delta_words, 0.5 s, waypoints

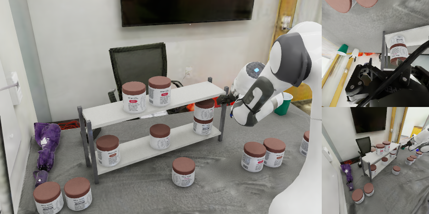R 315 593 1122, 0 73 68, -99 11 -11, 88. Camera 843, 0 48 88, 100 0 0

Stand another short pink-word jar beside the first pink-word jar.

R left 87 up 15 near 29 tipaway 2 ccw 5 tipleft 7
